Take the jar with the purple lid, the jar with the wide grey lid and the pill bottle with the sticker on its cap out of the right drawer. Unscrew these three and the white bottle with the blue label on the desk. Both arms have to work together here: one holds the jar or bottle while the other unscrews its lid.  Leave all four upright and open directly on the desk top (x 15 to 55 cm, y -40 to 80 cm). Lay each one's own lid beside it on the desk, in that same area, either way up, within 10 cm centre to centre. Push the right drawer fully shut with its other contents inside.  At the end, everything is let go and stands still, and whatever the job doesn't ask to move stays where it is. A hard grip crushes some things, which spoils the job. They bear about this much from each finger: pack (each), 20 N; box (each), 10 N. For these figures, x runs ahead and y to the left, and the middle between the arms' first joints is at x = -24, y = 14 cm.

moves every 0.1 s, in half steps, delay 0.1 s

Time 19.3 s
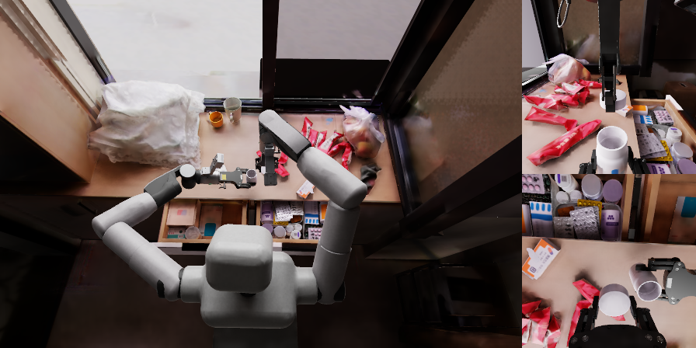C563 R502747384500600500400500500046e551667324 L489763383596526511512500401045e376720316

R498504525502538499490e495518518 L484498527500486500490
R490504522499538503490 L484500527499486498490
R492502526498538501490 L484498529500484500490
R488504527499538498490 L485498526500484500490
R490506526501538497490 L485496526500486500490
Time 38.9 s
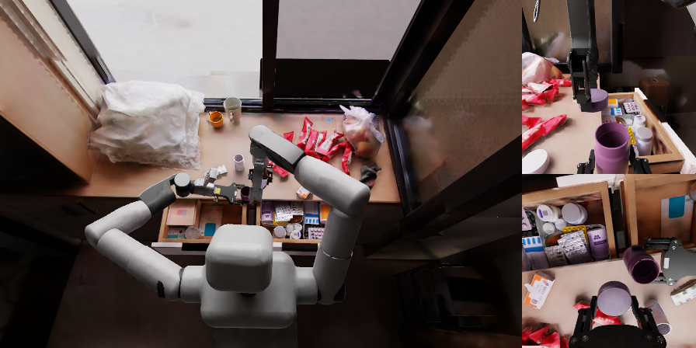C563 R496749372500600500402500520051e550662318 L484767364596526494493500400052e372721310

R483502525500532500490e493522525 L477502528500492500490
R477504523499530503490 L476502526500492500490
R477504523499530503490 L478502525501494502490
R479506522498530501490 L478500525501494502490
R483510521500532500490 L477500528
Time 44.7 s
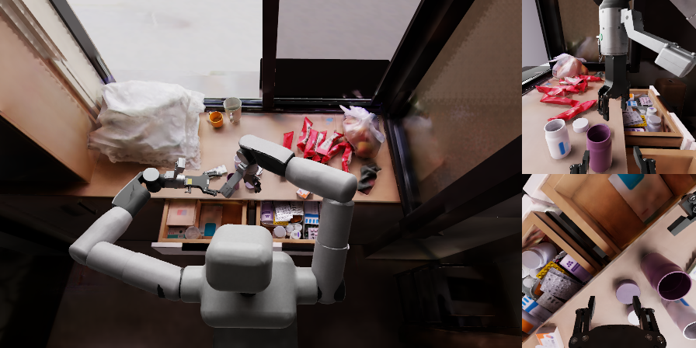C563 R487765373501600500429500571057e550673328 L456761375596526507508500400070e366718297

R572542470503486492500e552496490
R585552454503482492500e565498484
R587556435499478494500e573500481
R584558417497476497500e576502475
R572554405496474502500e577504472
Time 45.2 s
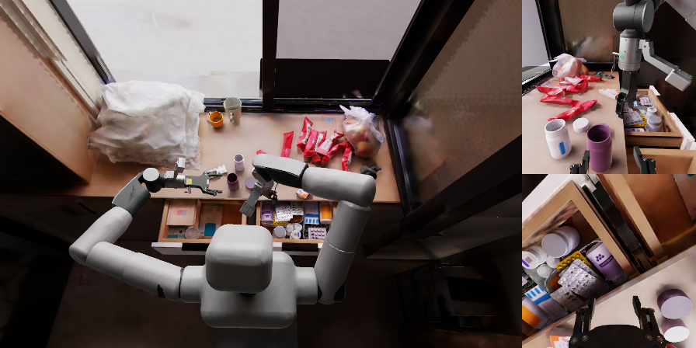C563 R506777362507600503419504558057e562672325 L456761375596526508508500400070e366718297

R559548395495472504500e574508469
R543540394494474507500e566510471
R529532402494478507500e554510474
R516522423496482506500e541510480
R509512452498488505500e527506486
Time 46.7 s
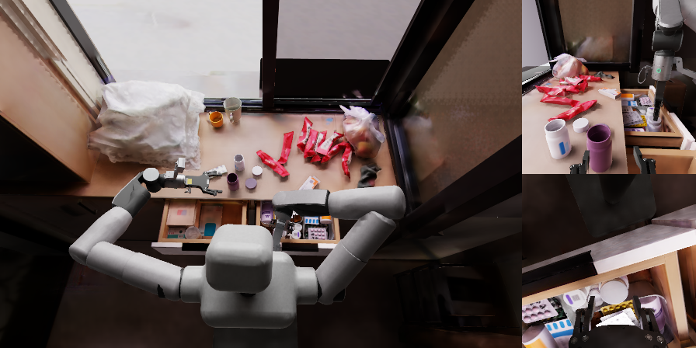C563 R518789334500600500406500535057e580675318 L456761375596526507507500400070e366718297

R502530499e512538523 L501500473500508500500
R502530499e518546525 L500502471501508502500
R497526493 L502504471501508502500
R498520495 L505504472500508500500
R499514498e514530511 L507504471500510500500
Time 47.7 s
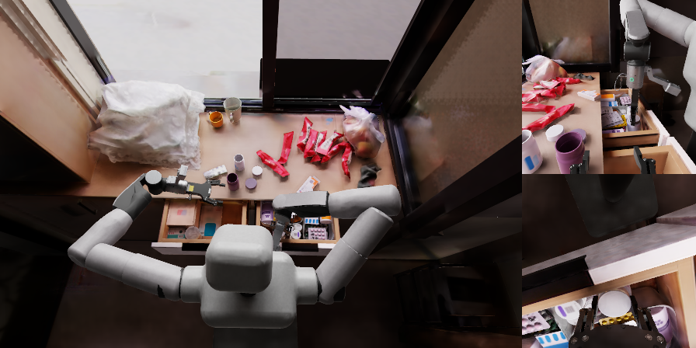C563 R518796334500600500406500535048e584686324 L459761363596526493493501400070e366718296

R499502498500500500460e514522502 L518510477500506500500
R497502497 L521510478498506501500
R498494496 L522510480
R500486496 L522510481
R501478497500502500490 L523512483500502500500
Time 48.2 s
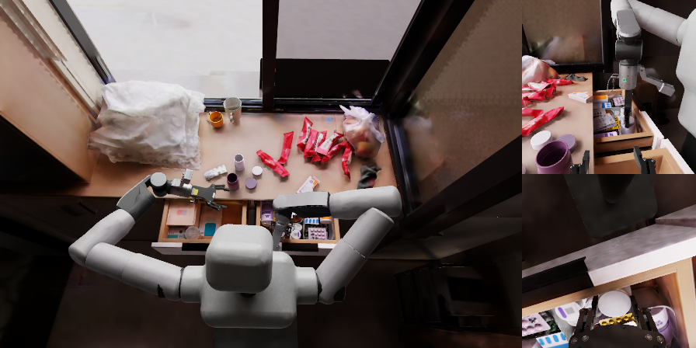C563 R517796334500600500407500536048e586688323 L464762358596526489489501401070e366718297

R500472500 L524512485
R500470504502508499490 L527510486500504500500
R500468504502512499490 L527510486
R502468504503512501490 L527510488
R502468504503512501490 L526510489
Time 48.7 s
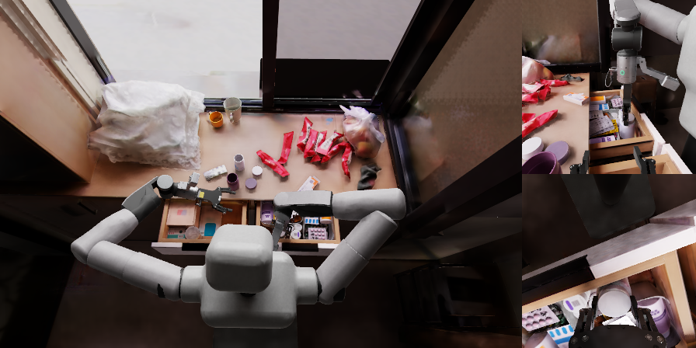C563 R517789333500600499409501541048e587685321 L469764356596526488487501401070e367719299

R502468504502512499490 L526510489498502501500
R500468504502512499490e499476483 L526512489
R500468504502512499490e498474481 L527512488498504501500
R504470505502510499490 L527512488
R504470505502510499490 L526512489
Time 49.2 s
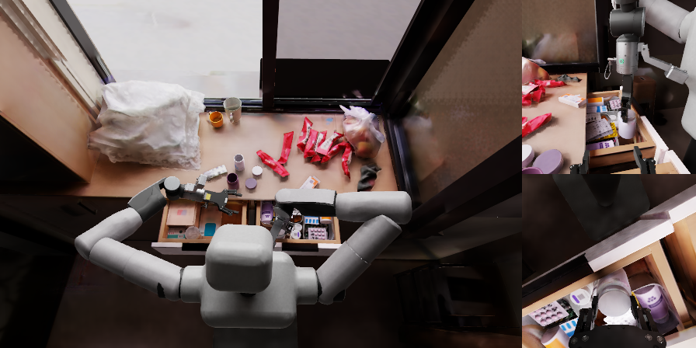C563 R517782333500600499414500551048e588681317 L476765354596526486486501401070e368719302

R502468505502512499490 L525512487
R500468504502512499490e496474480 L526512489
R500468504502512499490e495470478 L527510488500504500500
R500470511502514499490 L526510489
R498470514502516499490 L526510489
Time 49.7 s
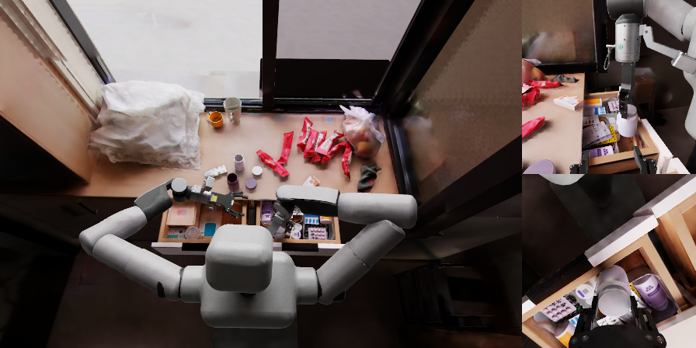C563 R517775333500600499420500560048e587676313 L482767352595526485484501401070e370720305

R493474518502516499490 L526510489
R491478519502516499490e481478497 L527510486
R489482520499518498490e476476500 L527512486498502501500
R492484526501518497490 L525512487e512498521
R489486525502516499490 L526510489500504500500
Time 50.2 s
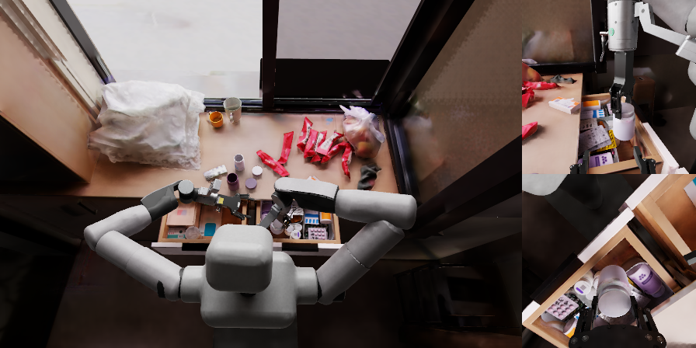C563 R515770338500600499431500572048e584672311 L488769350595526484484500401070e372721308

R488486523502516499490 L526506491
R486486522500516500490 L525508493
R486486522500516500490 L525510491
R484486518499518498490e476486504 L527510488
R485486515499516498490e473484503 L526508489
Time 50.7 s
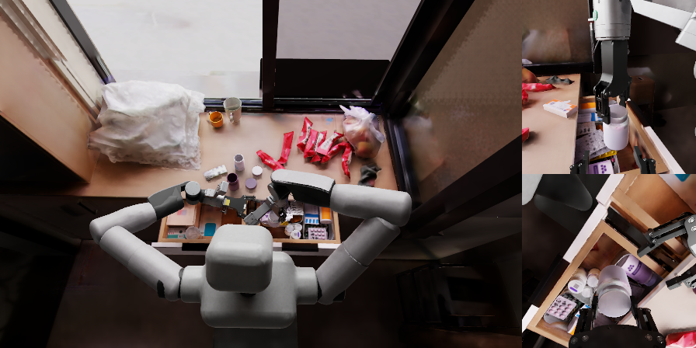C563 R512767343499600500443500582048e580670313 L494771349595526483482501402070e374721313

R492490512501510497490 L516506491
R492490508 L514506492
R489488505 L518506492
R486486504 L518506492
R483484501498502501490 L515498494
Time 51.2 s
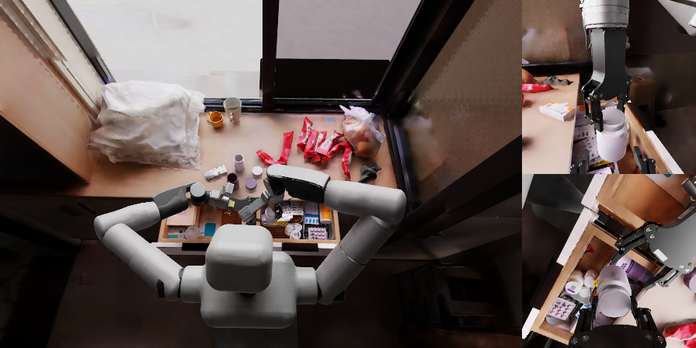C563 R509764346500600500449500586048e575667314 L499771348595526483482501402070e376722315

R480482500 L513490494
R479480503e476482495 L513484494
R477478502500502500490e473480492 L514482496
R481478506 L512482497
R480480504 L512482497
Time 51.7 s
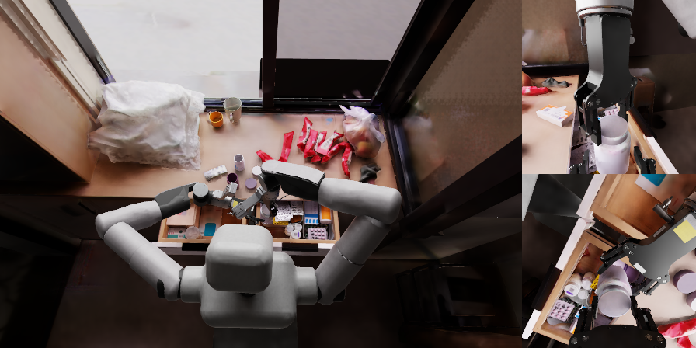C563 R504760347500600500451500587048e571664313 L502769347595526483482500402070e377721316

R487486499 L508490499
R494494496 L505496498
R498498496e494494496 L501498497499500498460
R498498496e493494494 L501500497499500498460
L501500497500500500460
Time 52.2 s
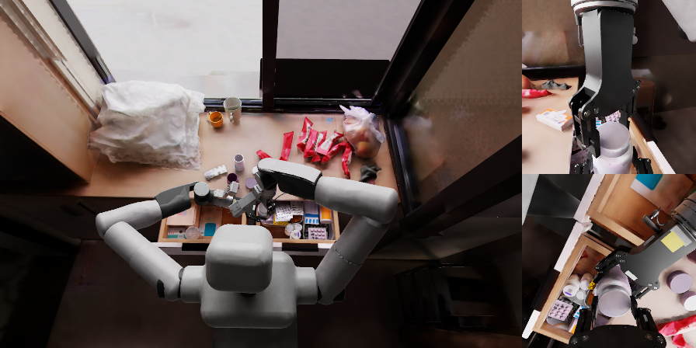C563 R502758347500600500451500587048e568663313 L503767347595526483482501402058e377721317

L502500499500500500460
L499500498500500500460
L500502500500500500460
hold
R499500498500464500490
R500500500500426500490
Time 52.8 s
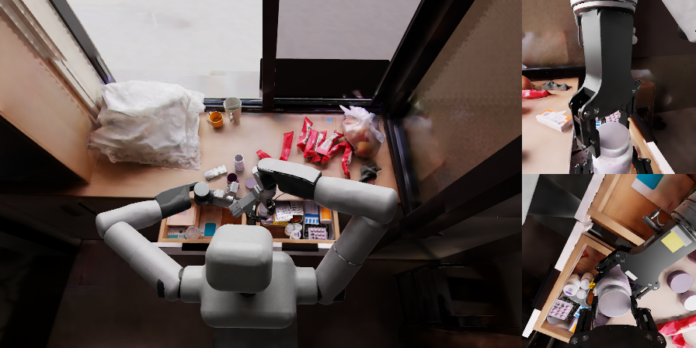C563 R502758347500600500446500584048e568663313 L503767347595526483482501402058e377721317

R499500498498412501490
R499498498498412501490
R499498498500412500490e491496500
R499500498499412498490e485490496
R500498500501412497490
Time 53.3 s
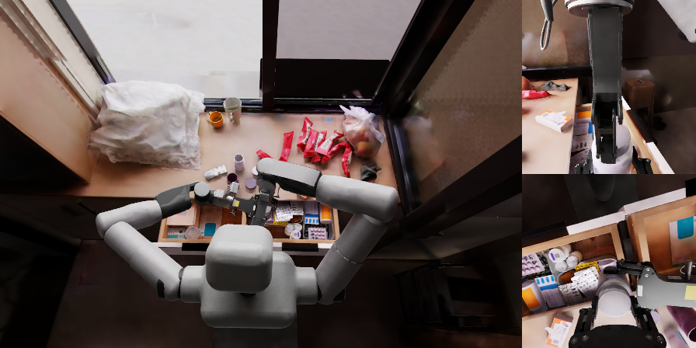C563 R501758348499600500402499520048e570665315 L503767346595526482482501402058e377721317

R499498498499412498490
R499500498498412501490e501510513
R499504498498412501490e505518517
R503490497499450498490
R503480497499488498490
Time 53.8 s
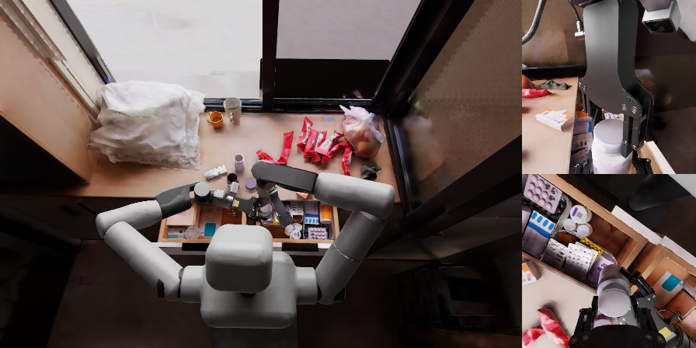C563 R501757348500600500416500446048e569666317 L503768347595526483482500402058e377721317

R502474499
R503472501
R502484499
R500496500
hold
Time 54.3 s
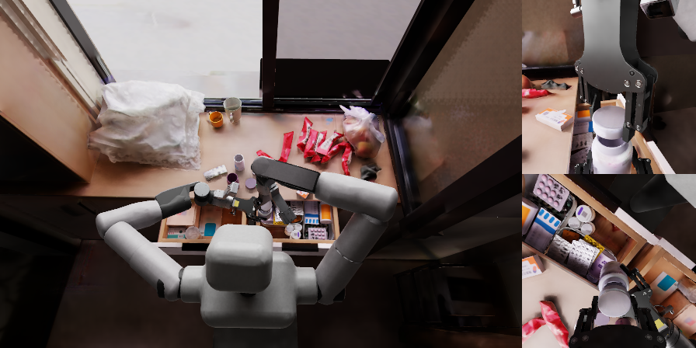C563 R501751348500600501417500444048e569665315 L503768347595526483482500402058e377721317

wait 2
R513506499497508499490 L500498511500492500490
R523510498498516501490 L500498524500484500490
R529512500500520500490 L501498526500482500490
R528512499500520500490 L500500524498482501490
R528512499500518500490 L499500522498482501490
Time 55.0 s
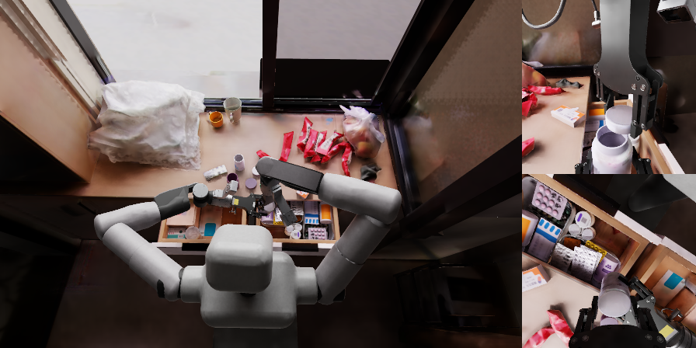C563 R505753348500600500412500453048e571665313 L503767352596526493493501400058e376721315

R530512498500518500490 L500502524499480498490
R530514498500520500490e514496483 L502500523499480498490
R529514500500520500490e513496485 L503498521497482499490
R528512503500520500490 L501500522498482501490
R528512503500522500490 L499502522500482500490
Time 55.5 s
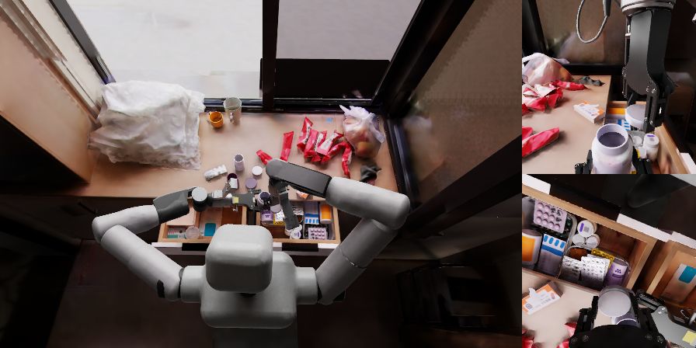C563 R512757348500600500405500469048e575664310 L503767360596526511511501401058e375721313

R527514506500522500490 L501502522500482500490
R525514507500522500490 L502502523498482501490
R524514509498522501490 L502500523497482499490
R522514510498522501490e520518506 L503500521499482498490
R520516515500524500490e519520509 L504502520500482500490
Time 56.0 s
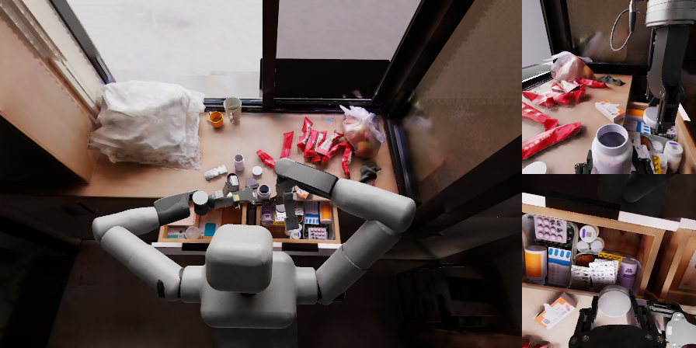C563 R518760350500600500401500488048e578665309 L502767367592526528529501404058e374722313

R515516515498524501490 L504502520498482501490
R516516517498526501490 L504502520497482499490
R515516520500530500490 L504502520497482499490
R512516521500530500490 L504504520500478500490
R510514522498526501490e505518517 L504504520500476500490
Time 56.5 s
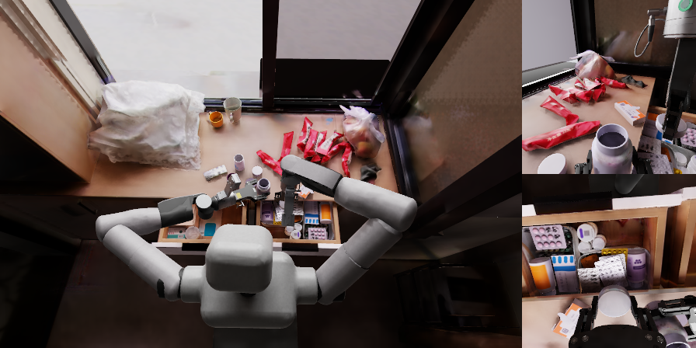C563 R522764355500600501401500512048e580668310 L501767375585526545547501412058e376724315

R508514523498524501490e506520519 L507512512498484501490
R503514523498524501490 L507516510498490501490
R502514523500522500490 L504522509
R502514525500522500490 L502526505
R502514525498522501490e498518521 L503528501
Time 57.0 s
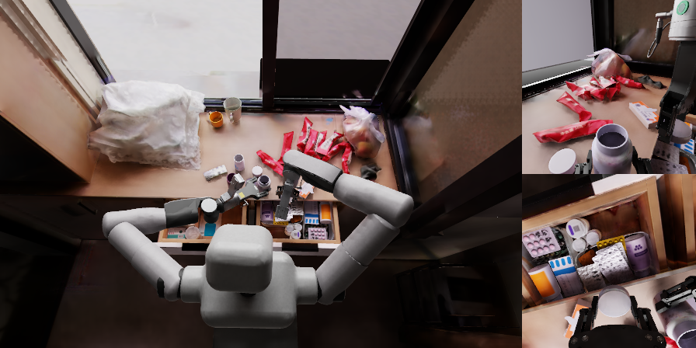C563 R523766361500600501406500533048e580671314 L502770379579526555557501418058e378726318

R502514525498520501490e499520522 L503526497
R500514524498520501490 L502516495
R500512524500520500490 L502508495
R500514524499522498490 L503504497
R500514524500524500490e495518519 L503504497
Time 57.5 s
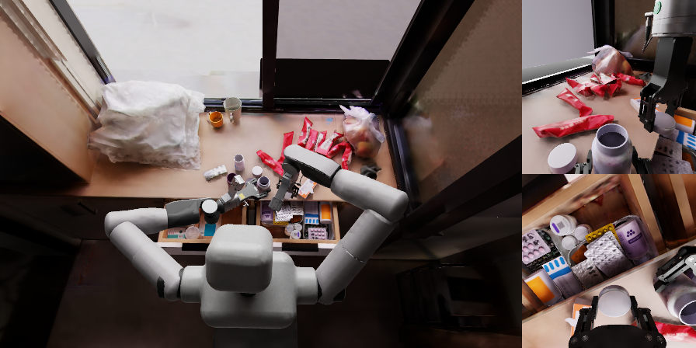C563 R524769368500600500414500550048e579673318 L502773380579526555557501418058e379727319

R501516526500528500490e498522521 L503504497
R499518522498532501490 L503504497
R496520521498526501490 L503502497
R495520519500518500490
R495522518500510500490
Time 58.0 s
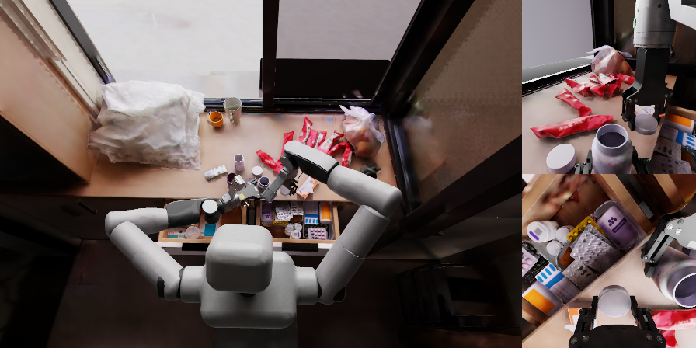C563 R523773374500600500428500570048e577677322 L502773380579526555557501418058e379727319

R493524514
R491528510e496526521
R491530509e496528521
R486526504
R489524505
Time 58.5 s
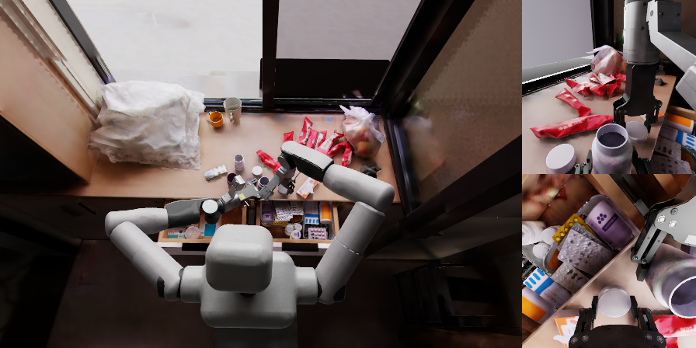C563 R522779377500600500430500572048e575681326 L502773379579526555557501418058e379727319

R492514501
R496506500
R498500501500498500514 L500502500500500500514
R498500501500498500509 L500502500500500500514
R498490501500500500508 L491494495500500500512
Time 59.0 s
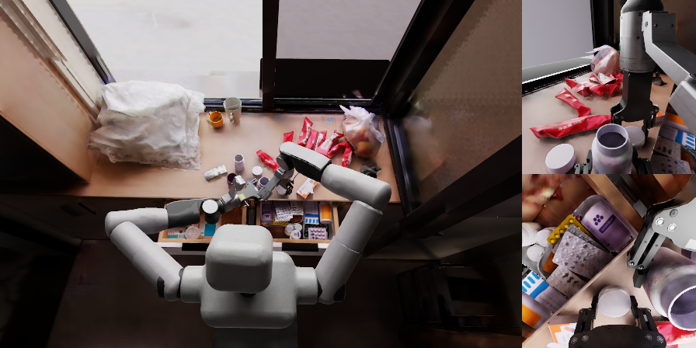C563 R520781378500600500430500572052e574682327 L502774379579526555557501418063e379727318

R499478498 L483480492
R497470499 L478474490
R498468501 L479474492
R499470494 L479476492
R500470489 L481476491
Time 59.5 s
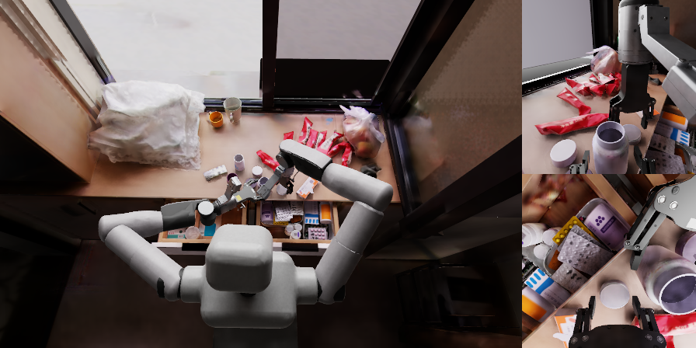C563 R520776377500600500430501572056e574680326 L498771376579527555557501418070e376725314

R500472485 L480476489
R499474483 L480474489
R499474483500500500489 L478474490
R501474482500500500489 L479474492
R500484489501500502493 L488482497
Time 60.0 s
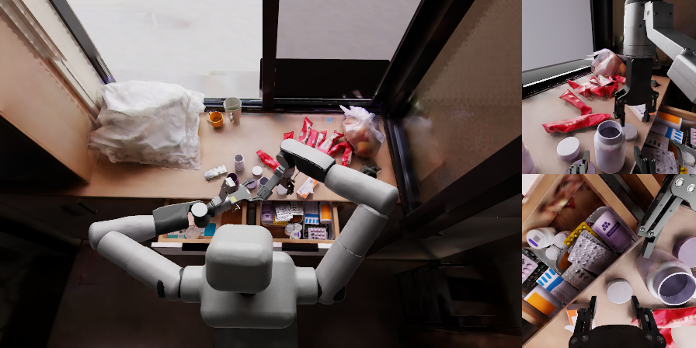C563 R520770373501600499430501572050e576677323 L494766373579527555556500417070e372723308

R498494496 L494490501
L499494503
L499494503
L499494503
L499494503
L499494503
L499496503
hold
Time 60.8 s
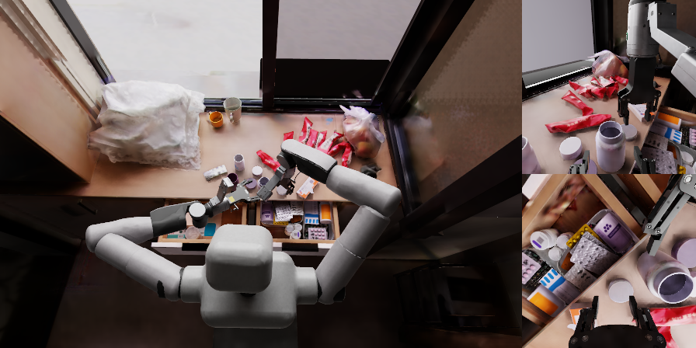C563 R520769372500600500430500572046e578677322 L493765373579526555557501418070e370722306

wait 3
R508504492499496498500e507500497
R526516471498482496500e525504487
R547530442498466496500e549512472
R558542413498454496500e569520458
R556546390497444497500e578528448
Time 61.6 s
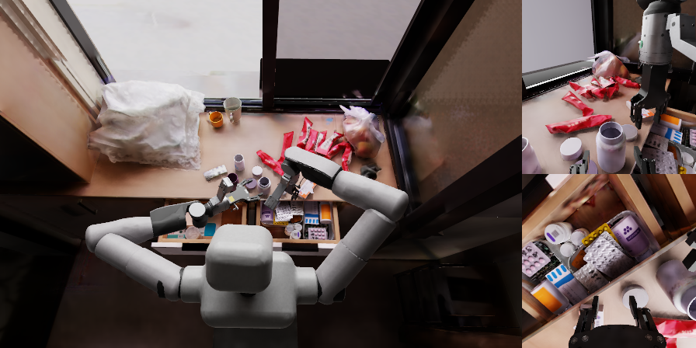C563 R526773364502600500419502558046e584678318 L492764373579526555557501418070e370722306

R545546375496438500500e578536444
R530542375497438503500e573540442
R516534383498444505500e561540445
R506522405498456505500e546534456
R502512440500472504500e529524472
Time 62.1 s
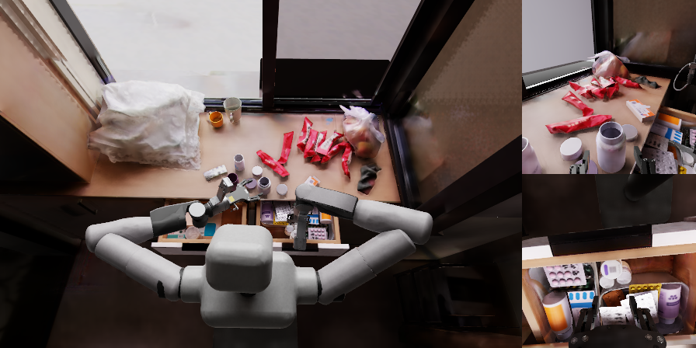C563 R535782336501600500400501510046e600686305 L492764373579526555557501418070e370722306

R500506476501488502500e512510488
R501502493
hold
hold
hold
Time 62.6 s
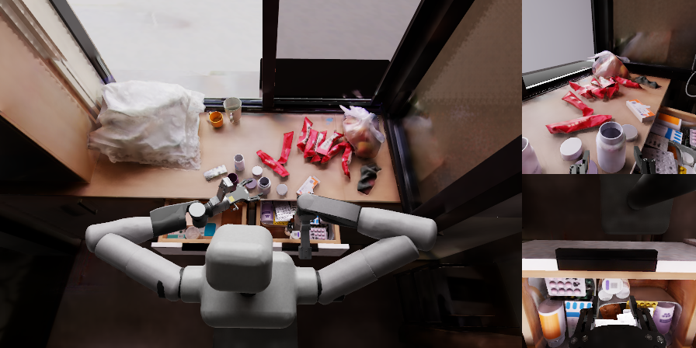C563 R535783331500600500400500501046e603689302 L492764373579526555557501418070e370722306

hold
R503512501 L500500491500508500500
R501524502 L502500484500514500500
R499530498 L498500486500514500500
R499530498 L498502486500516500500
R499530498e503526516 L498504486500516500500
R500532496e504532518 L498504486498516501500
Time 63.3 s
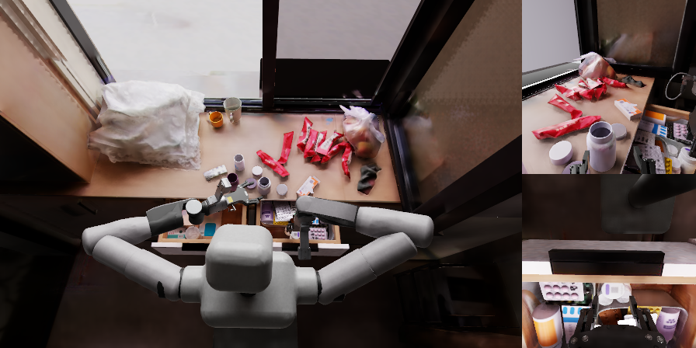C563 R535789332500600501400500501046e603690305 L493764369586525544545501411070e369721304

R498530495 L500504485498516501500
R497528497 L501504487500514500500
R499524498 L502504486500514500500
R501520497e502522510 L502504484498516501500
R501514497e505524507 L503502483500516500500
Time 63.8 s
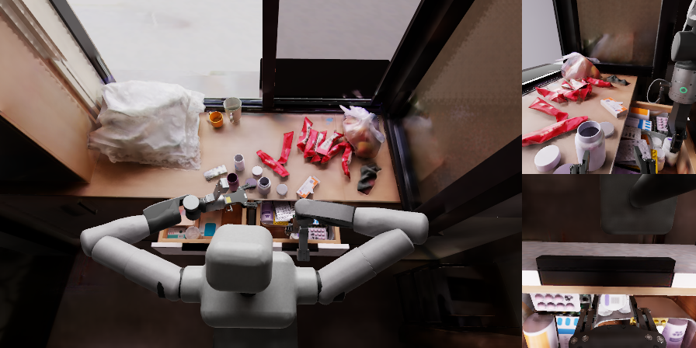C563 R535795332500600501400500501046e603695307 L493764364592526531532500405070e369721303

R497512499 L504502485500516500500
R500508500498502501460 L506504484500518500500
R498504501498500501460 L507504486500516500500
R498502501500500500461 L509506485500516500500
R500502500500500500461 L508504483500518500500
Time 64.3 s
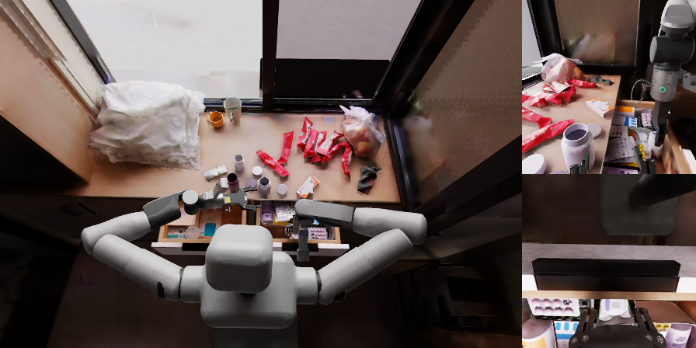C563 R535797331500600500400500501040e604698308 L495765360595525517517500401070e370720305

R500502500500500500461e504512500 L509504485501516502500
Re504512500 L510504487501514502500
R499494498 L511504484500512500500
R501488497 L511504486500510500500
R501478497500504500490 L511506486498508501500
